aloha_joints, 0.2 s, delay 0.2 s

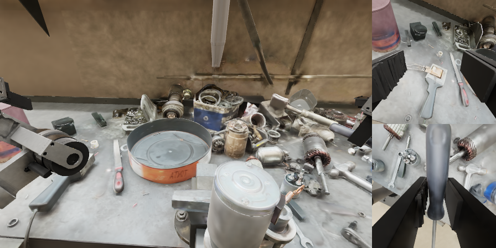R joints 83 27 -34 -78 118 106 11, 552 -419 209, 13 7 -99, 48 -88 0, 22. L joints -35 94 -106 -111 63 148 24, 596 418 265, 78 1 -62, 20 -95 24, 72. Base. Camera 207 4 441, 87 -2 -49, -2 -100 1
[-0.610, 1.643, -1.842, -1.940, 1.103, 2.588, 0.424, 1.00, 1.447, 0.477, -0.594, -1.361, 2.067, 1.845, 0.196, 0.30, 0.000, 0.000, 0.000]

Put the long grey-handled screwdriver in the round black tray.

[-0.610, 1.643, -1.842, -1.940, 1.103, 2.588, 0.424, 1.00, 1.447, 0.477, -0.594, -1.361, 2.068, 1.845, 0.196, 0.00, 0.013, 0.015, -0.014]
